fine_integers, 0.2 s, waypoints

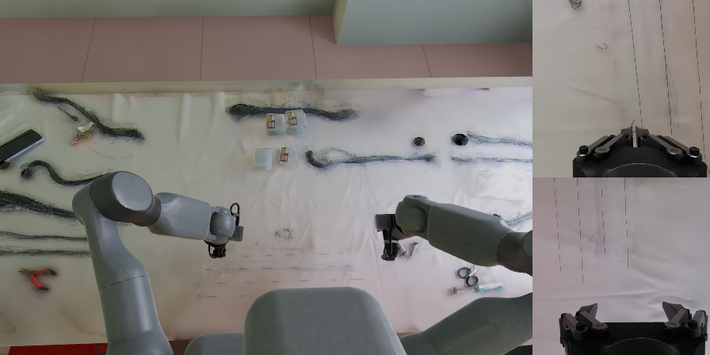R 363 -379 124, 0 -1 -100, 100 -1 0, 88. L 376 139 40, 1 0 -100, -99 10 -1, 7. Camera 58 22 1312, 42 -3 -91, -3 -100 2
36254,-37892,12430,22278,22069,-43,8833,37608,13890,4043,-20991,23254,-58,688

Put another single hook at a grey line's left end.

36231,-37922,12406,22265,22166,38,8927,32455,21078,2568,-21033,23255,23,0
